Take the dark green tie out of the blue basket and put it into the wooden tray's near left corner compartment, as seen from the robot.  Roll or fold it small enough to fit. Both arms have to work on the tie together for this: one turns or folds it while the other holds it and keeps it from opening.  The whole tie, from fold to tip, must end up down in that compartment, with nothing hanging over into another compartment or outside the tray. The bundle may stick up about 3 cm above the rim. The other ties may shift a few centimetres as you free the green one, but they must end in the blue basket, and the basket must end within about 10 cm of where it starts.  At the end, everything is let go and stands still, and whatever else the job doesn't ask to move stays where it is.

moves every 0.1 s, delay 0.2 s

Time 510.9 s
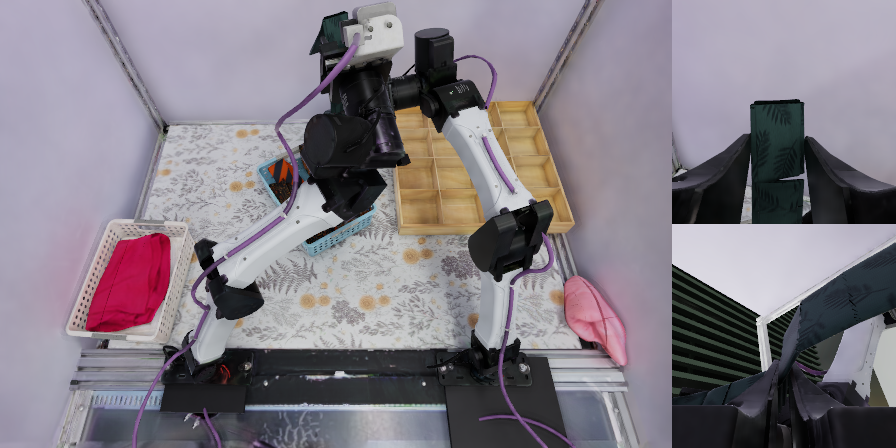C560 R496625378403504476517579441007 L498590379474466590596498527040

R500503502513500503494 L496506496503500498490
R500501501527499507494 L496509495502500498490
R501498500540499510495 L496511494
R501494499548499512495 L496511493
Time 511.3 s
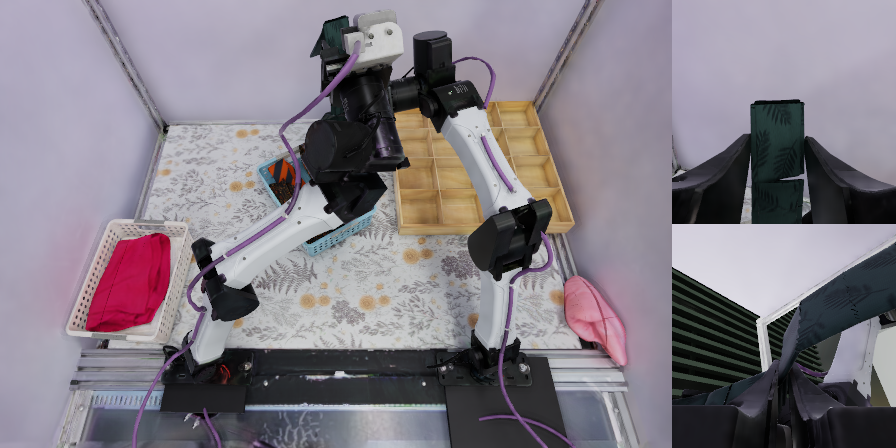C560 R495627378403504476517580443007 L498593379474465590596498527040

R502491497553499512495 L496512492
R502489495554499513496 L497514492
R502489494555499513496 L498516493
R503491493553499512496 L499519493
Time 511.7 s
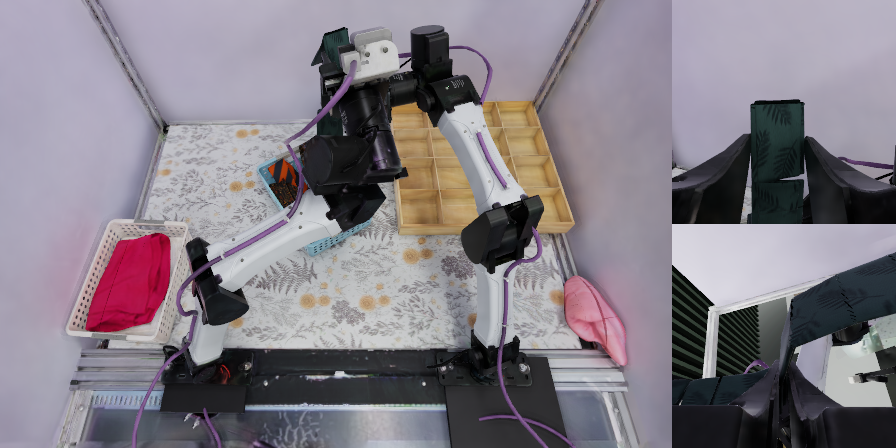C560 R495629380403504476509597478005 L498596378473464589596495527040

R502492494554499513496 L501516495497499503521
R501494496555498513497 L501513497496499504521
R501495497561499515497 L503509484496498505519
R501494497568498517497 L505508470496498505500
